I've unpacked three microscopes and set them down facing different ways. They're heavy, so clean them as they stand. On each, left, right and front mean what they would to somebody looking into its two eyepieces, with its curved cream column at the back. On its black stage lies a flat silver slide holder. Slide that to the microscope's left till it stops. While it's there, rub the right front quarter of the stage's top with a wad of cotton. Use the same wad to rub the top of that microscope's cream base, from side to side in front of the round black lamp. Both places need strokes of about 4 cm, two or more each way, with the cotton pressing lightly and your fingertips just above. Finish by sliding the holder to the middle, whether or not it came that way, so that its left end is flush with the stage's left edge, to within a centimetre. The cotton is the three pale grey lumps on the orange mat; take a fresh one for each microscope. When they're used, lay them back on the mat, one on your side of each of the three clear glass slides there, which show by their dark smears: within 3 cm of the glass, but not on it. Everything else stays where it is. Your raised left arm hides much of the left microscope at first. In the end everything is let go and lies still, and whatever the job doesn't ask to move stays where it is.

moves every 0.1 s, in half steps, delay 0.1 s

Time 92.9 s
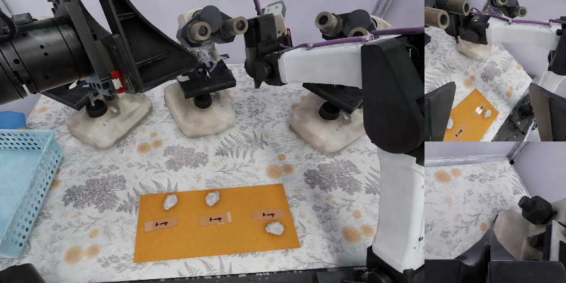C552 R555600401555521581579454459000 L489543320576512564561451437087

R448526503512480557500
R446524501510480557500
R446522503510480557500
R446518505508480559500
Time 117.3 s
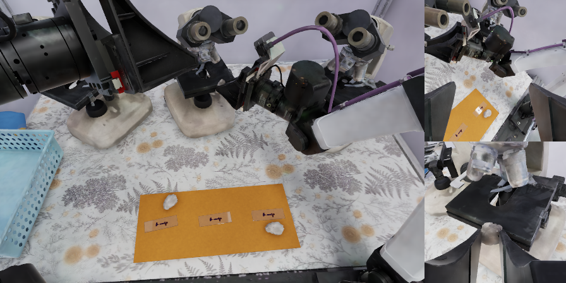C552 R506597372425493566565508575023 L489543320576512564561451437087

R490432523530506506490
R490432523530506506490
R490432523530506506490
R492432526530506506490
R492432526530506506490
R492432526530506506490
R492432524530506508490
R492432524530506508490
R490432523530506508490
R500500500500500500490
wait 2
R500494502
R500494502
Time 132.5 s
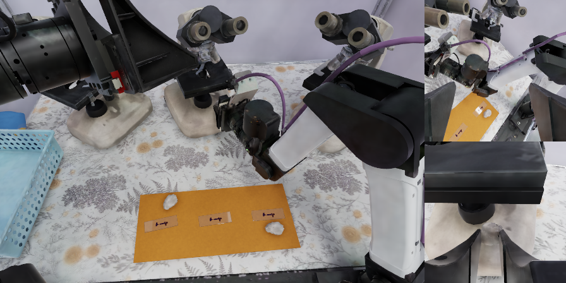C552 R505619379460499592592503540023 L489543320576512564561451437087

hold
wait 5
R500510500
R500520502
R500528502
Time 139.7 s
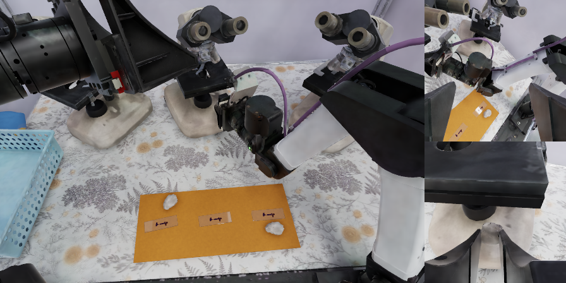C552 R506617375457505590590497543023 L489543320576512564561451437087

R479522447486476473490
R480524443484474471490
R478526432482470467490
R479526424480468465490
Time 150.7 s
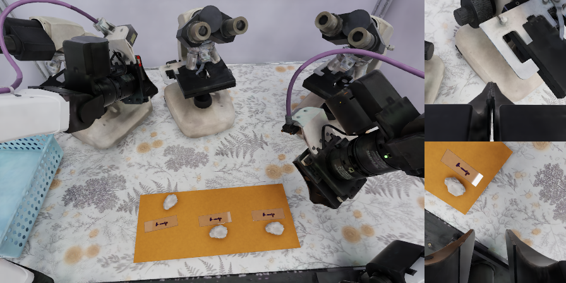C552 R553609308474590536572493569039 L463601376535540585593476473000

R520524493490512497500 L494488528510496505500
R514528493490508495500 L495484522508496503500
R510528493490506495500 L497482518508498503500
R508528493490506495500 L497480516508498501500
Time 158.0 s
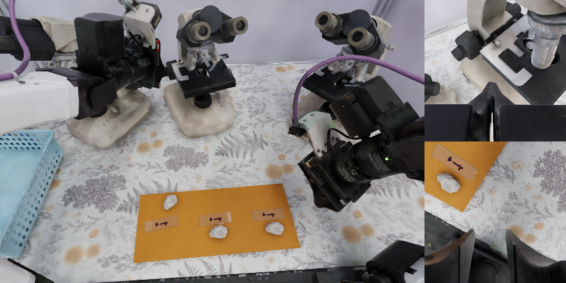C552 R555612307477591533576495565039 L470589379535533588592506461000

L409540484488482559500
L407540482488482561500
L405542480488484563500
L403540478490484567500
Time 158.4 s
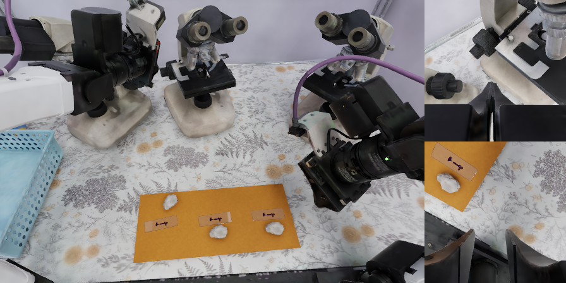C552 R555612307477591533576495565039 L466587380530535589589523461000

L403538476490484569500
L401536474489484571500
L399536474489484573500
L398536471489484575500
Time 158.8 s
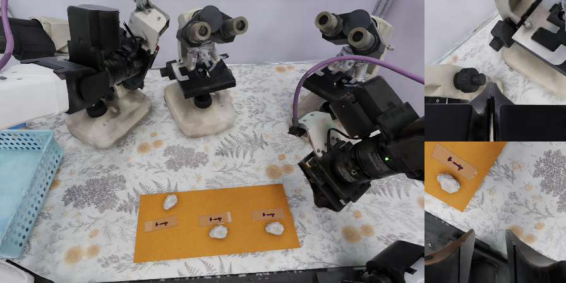C552 R555612307477591533576495565039 L459586379521537590580547462000

L398536471489484575500
L410540470488484563500
L414544468486484563500
L418552469484484561500
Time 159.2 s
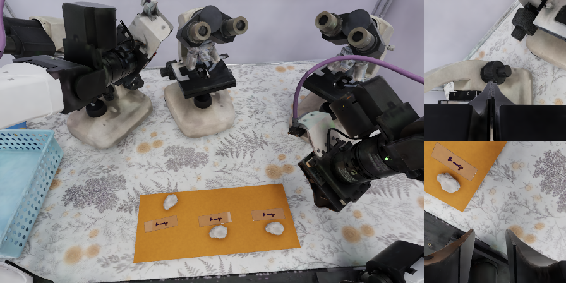C552 R555612307477591533576495565039 L454582379513536592567565465000

L422558467480482559500
L426564467480482565500
L426568467477480571500
L430570471475478577500
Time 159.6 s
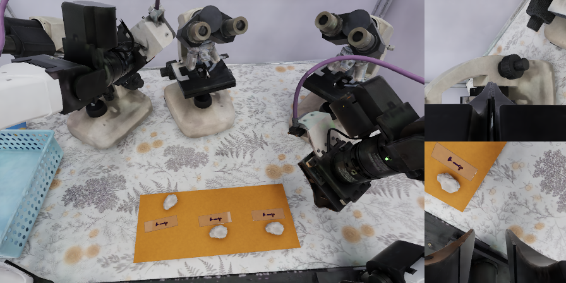C552 R555612307477591533576495565039 L451580379507534594553578468000

L431576478473476580500
L435580480472476566500
L439580480471478552500
L439566478475478539500
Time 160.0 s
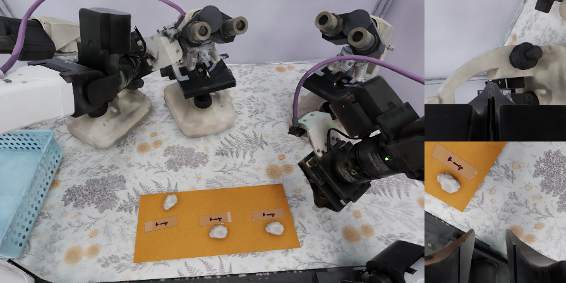C552 R555612307477591533576495565039 L450581379499535594538587468000

L441566476476478535500
L443568476474478534500
L443570476474478534500
L443570476474478532500
L443570476474478532500
L443570476474478532500
L443570476474478532500
L443570476474478532500
L443570476474478532500
L443570476474478532500
L500500500500500500500
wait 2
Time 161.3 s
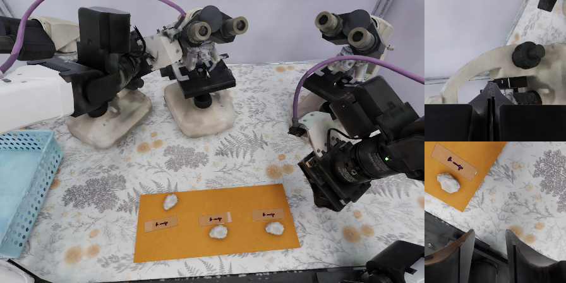C552 R555612307477591533576495565039 L451580380500534594537587469000

L488510497498494504500
L488510497498494504500
L472504500498492502500
L456496503500492500500
L447490513505498512500
L443482520508506527500
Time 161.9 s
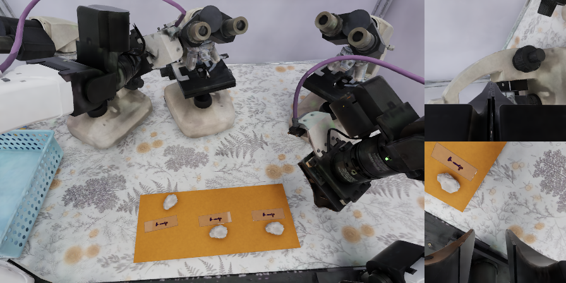C552 R555612307477591533576495565039 L451579381502532595538587469000

L437502512505508542500
L442528500499510554500
L453558483491508552500
L460580471483506547500
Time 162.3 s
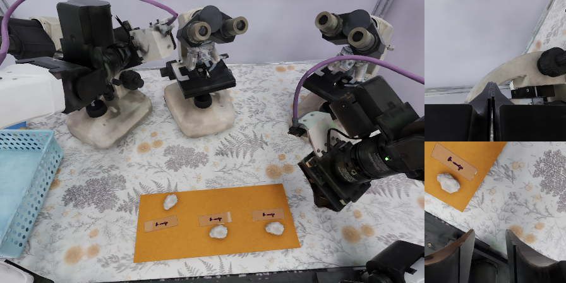C552 R555612307477591533576495565039 L446575384504525597522594475000

L462572473482500535500
L464566472482498527500
L466560470485496521500
L466566466483494519500
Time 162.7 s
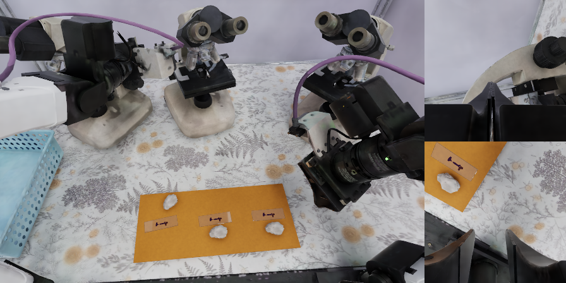C552 R555612307477591533576495565039 L446580383506527596510596472000

L466564470483494517500
L468562472483494515500
L466560472483492515500
L468562470483492515500
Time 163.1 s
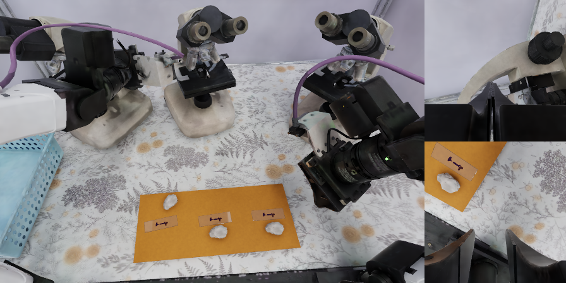C552 R555612307477591533576495565039 L446582381506529596507595471000

L468564470483492515500
L468564468481492515500
L468560470483492515500
L470554472483492513500
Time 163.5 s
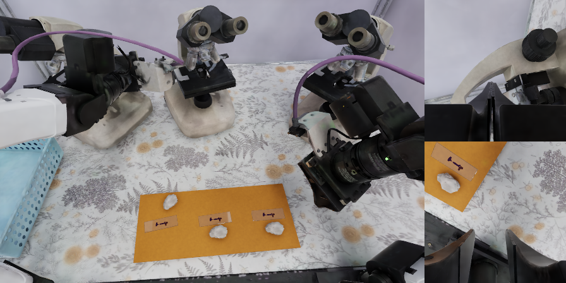C552 R555612307477591533576495565039 L445585380506530595506595470000

L470552474483492513500
L471550476483492511500
L471550476485492511500
L471550476485492511500
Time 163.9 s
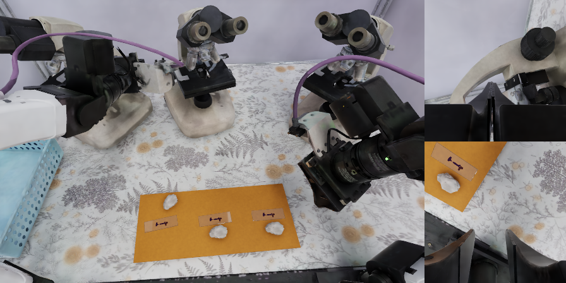C552 R555612307477591533576495565039 L445585380506530595505595470000

L473546478485492511500
L477530484489492509500
L483516491492494505500
L486510495496496504500
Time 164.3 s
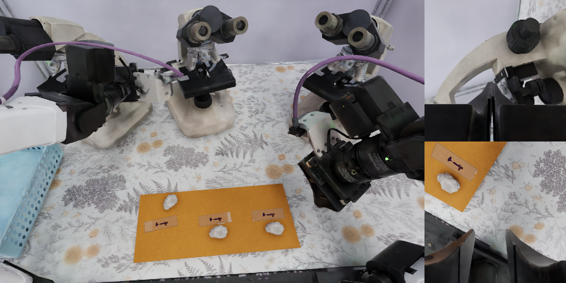C552 R555612307477591533576495565039 L443590377503535593502594465000

L492506497
L498504500
hold
hold
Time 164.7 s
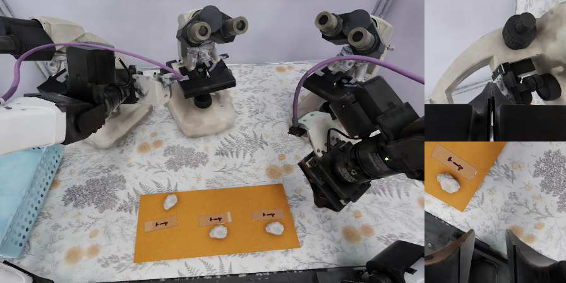C552 R555612307477591533576495565039 L443591377502537593501593463000

hold
L500512500502500498500
L498522500506500496500
L500530502502500498500
L502526506502500498500
L501532508494500502500
L501540508488500503500
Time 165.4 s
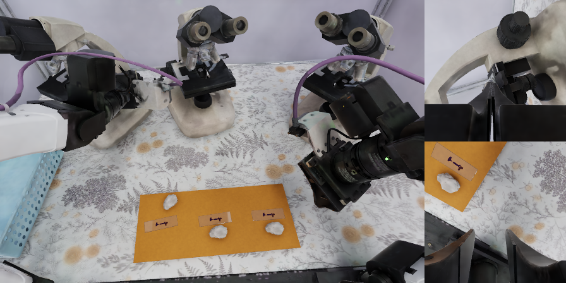C552 R555612307477591533576495565039 L442593376502535593501593464000

L502540506488500503500
L500540506488498501500
L487540509486494503500
L475540514484490503500
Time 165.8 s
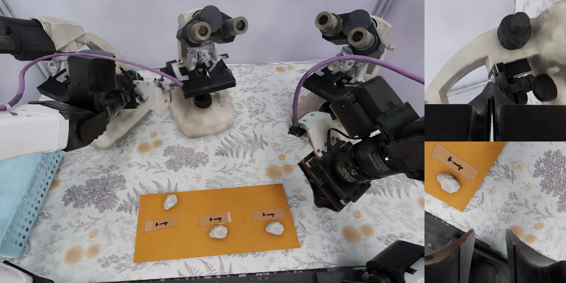C552 R555612307477591533576495565039 L442594376502535594500594465000

L463540518484486505500
L451538519482482505500
L445538517482478505500
L447538517480476505500
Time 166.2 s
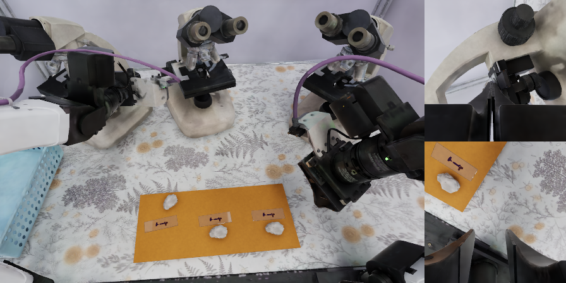C552 R555612307477591533576495565039 L439594379498537593500593463000

L441536516480472505500
L437536516480470505500
L447536511482474503500
L449536509484478501500
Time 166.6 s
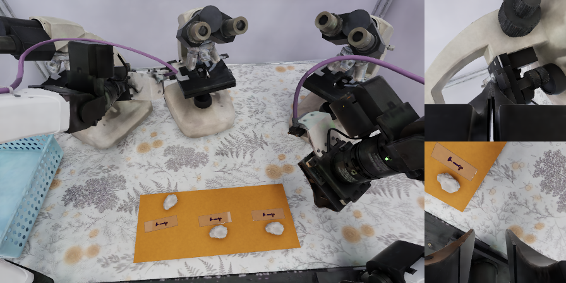C552 R555612307477591534576495565039 L434594381490541591501591459000

L451536507486480501500
L449536507486480501500
L453536507488482501500
L455536507488484501500
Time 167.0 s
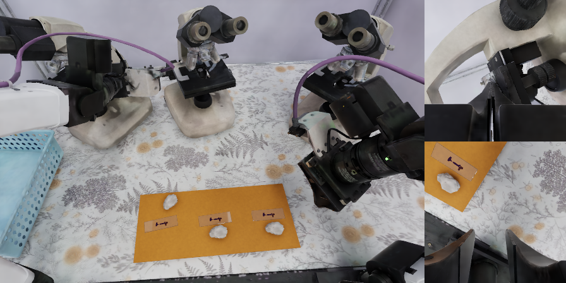C552 R555612307477591534576495565039 L431594382487541590502591458000

L457534507488486499500
L455534509488486499500
L459534509488488499500
L469534508490490499500
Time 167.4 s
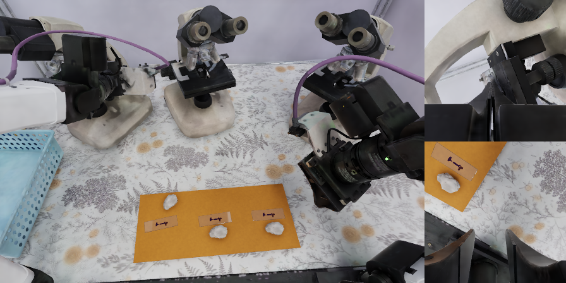C552 R555612307477591534576495565039 L427594383484542589503591458000

L482534507490494499500
L486534505490494499500
L488534505490496499500
L490534505490496499500
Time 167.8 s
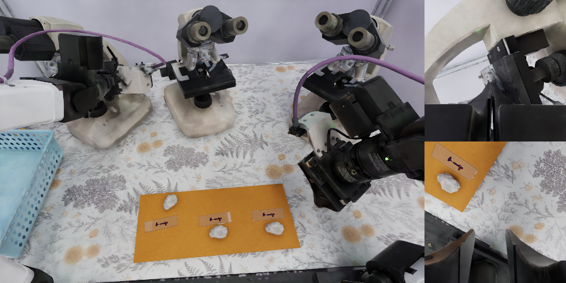C552 R555612307477591534576495565039 L426594383483542589504591458000

L490534503490496499500
L494532502490498499500
L500532500490500497500
L500532500490502497500
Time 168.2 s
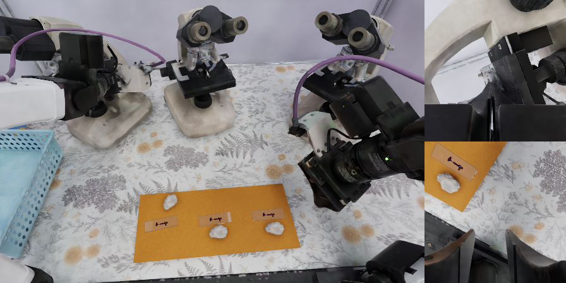C552 R555612307477591534576495565039 L424594384480541589504591458000

L502532498490502497500
L502532498490502497500
L502532498490502497500
L502532498490502497500
L502532498490502497500
L502532498490502497500
L502532498490502497500
L500518498494502498500
L496504500498500498500
L498492498502500500500
L500482498504500500500
L502480498506500500500
L504476498508502501500
L512476493508502499500
L521474487508504497500
L523474485508504497500
L527474484508504497500
L527474480508502495500
L533474478506504494500
L535472478506504492500
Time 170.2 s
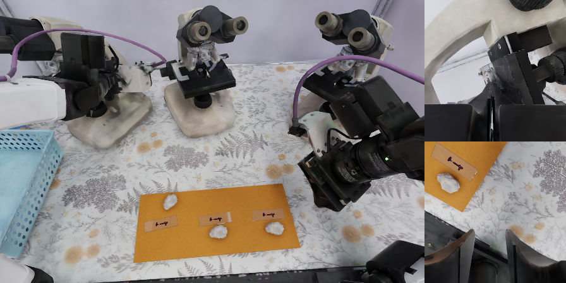C552 R555612307477591534576495565039 L425594383479541589504591458000

L535472478506504492500
L531474480506504494500
L525474482506504494500
L521476485506504494500
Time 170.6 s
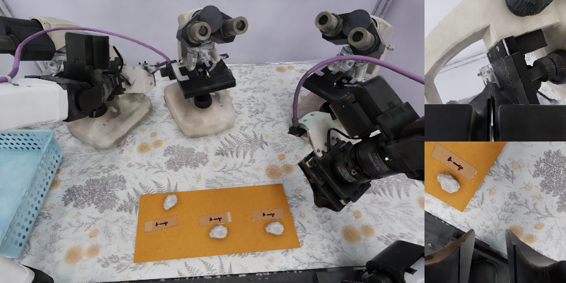C552 R555612307477591534576495565039 L427594382480542588505591458000

L519476485506504494500
L519476487508504495500
L519476487508504495500
L517476489506504496500
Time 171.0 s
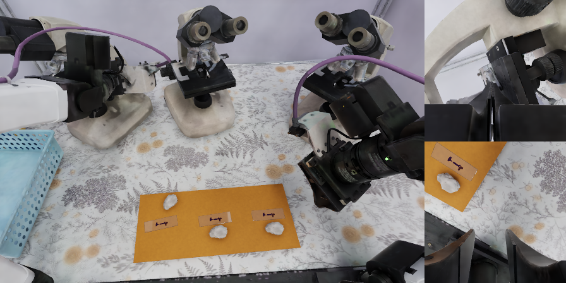C552 R555612307477591534576495565039 L428593381480542589505591458000

L510480495506502496500
L504484500
L500490504
L500496504
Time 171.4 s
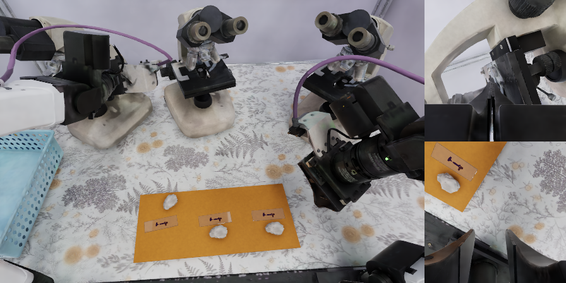C552 R555612307477591534576495565039 L429591380482541589506591460000

L500496504
L500496504
L500496504
L500496504
L500496504
L500498504
hold
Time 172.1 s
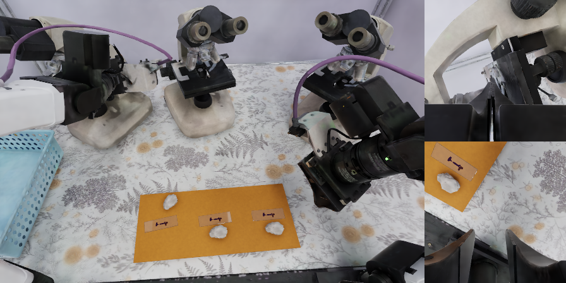C552 R555612307477591534576495565039 L430591380482540590507592461000

hold
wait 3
L519500477496504502500
L539500454492506499500
L554498433490508499500
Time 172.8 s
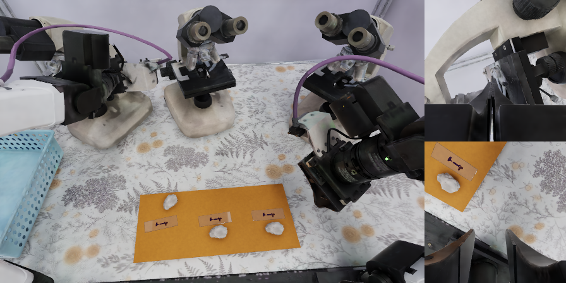C552 R555612307477591534576495565039 L431591379483540590506592461000

L561504418484506497500
L554516413478502495500
L537530420474496494500
L531552420466492494500
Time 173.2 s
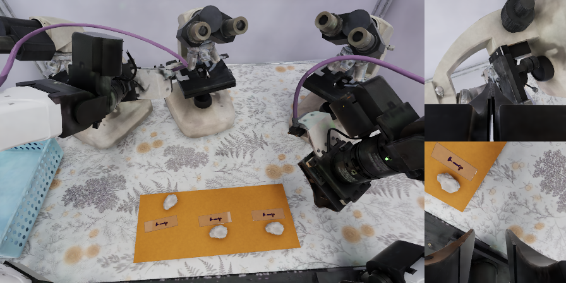C552 R555612307477591534576495565039 L443588369492544589507590457000

L529560418460488493500
L518550431466488494500
L520544431466484492500
L522538435465480490500
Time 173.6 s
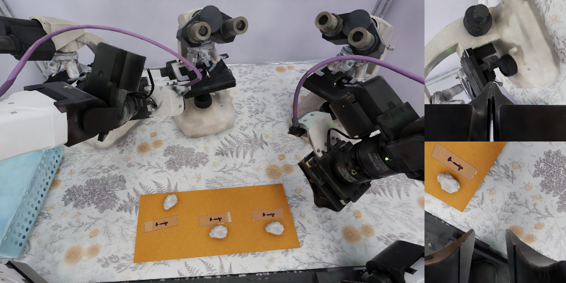C552 R555612307477591534576495565039 L448597360492557582510582444000

L529540430461474487500
L533550428455472487500
L525564423451466489500
L519568419448464491500
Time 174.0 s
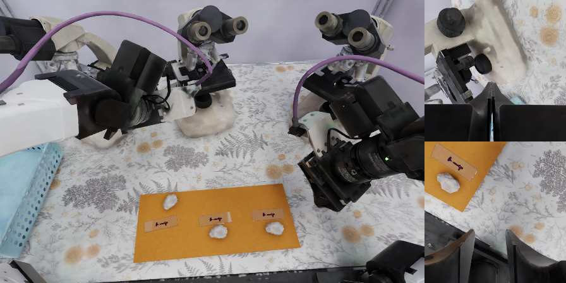C552 R555612307477591534576495565039 L455602352491571570523570433000

L519562419450462491500
L519556419450462491500
L519550419452460493500
L519548419452460493500
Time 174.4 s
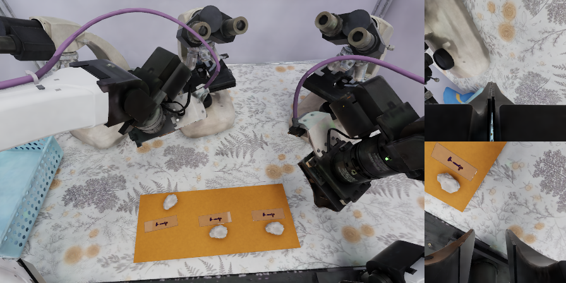C552 R555612307477591534576495565039 L460609344486584553539554425000

L521546417452460495500
L521546417452460495500
L521544417452458495500
L521542417452460495500
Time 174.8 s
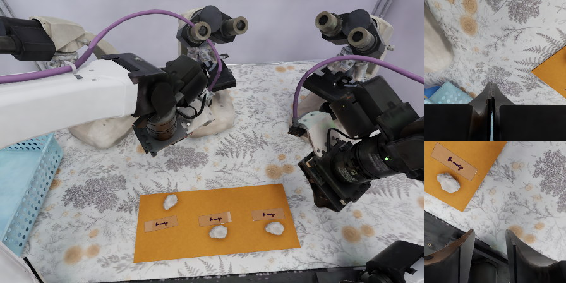C552 R555612307477591534576495565039 L465616336484593534555537425000

L521542419450460495500
L521538421450462495500
L514526435460470499500
L510522439464474500500
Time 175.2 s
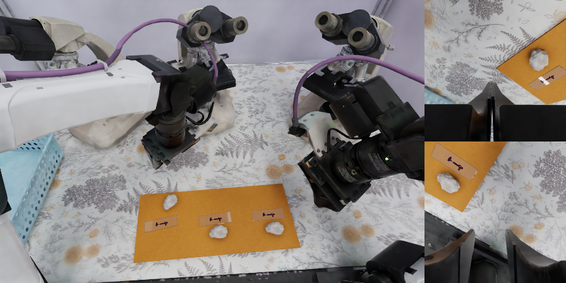C552 R555612307477591534576495565039 L469622329485597517567522430000

L508516442466476502500
L509516446466476502500
L505514454470482504500
L501512456472484506500
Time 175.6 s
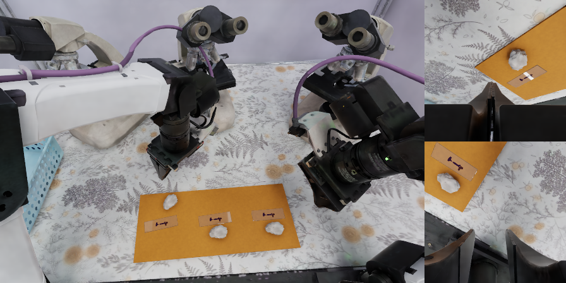C552 R555612307477591534576495565039 L472626325488599505575513435000

L497506460474486506500
L496504462476486506500
L496506462476486506500
L496508462474486506500
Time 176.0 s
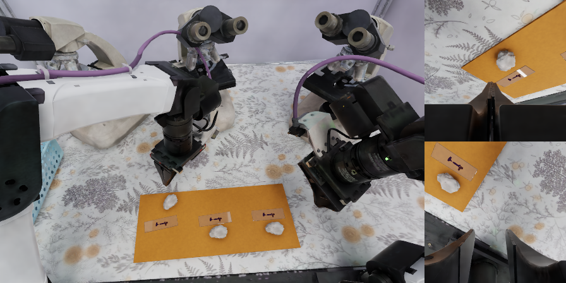C552 R555612307477591534576495565039 L474628322489599498579507439000

L496506462474486506500
L494502468477490509500
L490498469481492509500
L488494473483496509500
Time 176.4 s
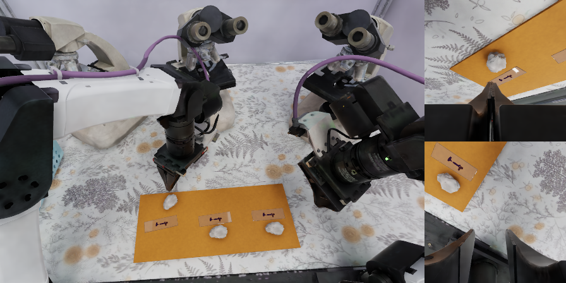C552 R555612307477591534576495565039 L475630320491599491582503443000

L486494475485496509500
L486494475485498509500
L483494477485498509500
L485494477487498509500
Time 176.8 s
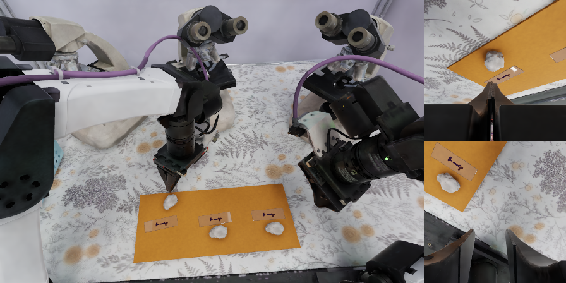C552 R555612307477591534576495565039 L475630319490599490582502443000

L485496481490498507500
L489496485492498505500
L493496492
L496498498
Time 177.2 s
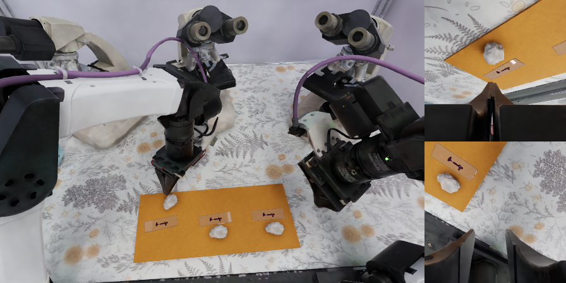C552 R555612307477591534576495565039 L474629317487598485583502444000

hold
hold
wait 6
L502510500502502500540
L502520500502500500540
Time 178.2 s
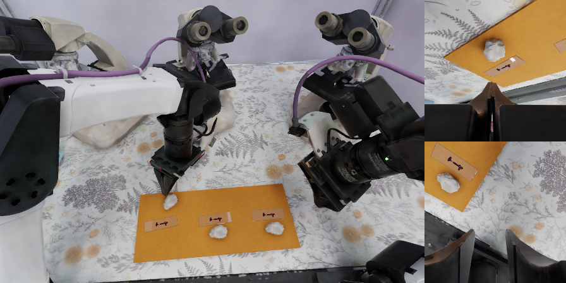C552 R555612307477591534576495565039 L473629316487598484583502444005

L502530500502500500540
L502540496502500500513
L499546492500500502509
L497546492
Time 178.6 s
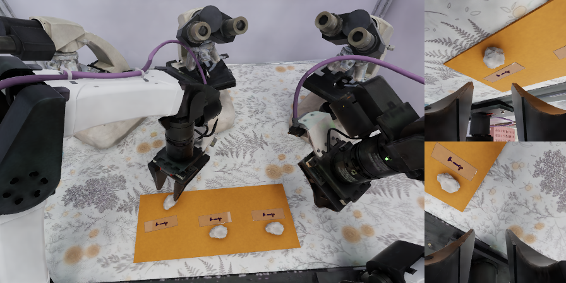C552 R555612307477591534576495565039 L474631317488598485583502444047

L498542494
L498536494
L498532494
L499530492
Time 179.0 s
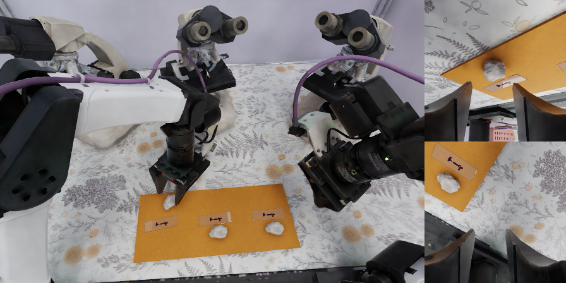C552 R555612307477591534576495565039 L474636317488598485583502445049

L497532492
L497532490
L497526492
L497520490
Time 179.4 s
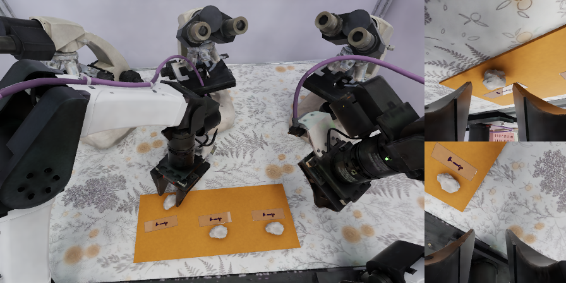C552 R555612307477591534576495565039 L474639317488598485583502445049

L497514490
L495512490
L495512490
L493510490
